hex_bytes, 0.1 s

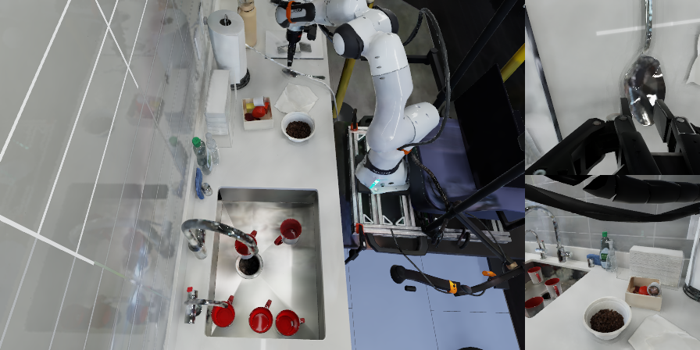R 139 1206 1230, -5 96 -26, -16 -27 -95, 26. Camera 1262, 0 89 45, 100 0 0

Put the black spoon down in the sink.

88381A8038138067F0B4F
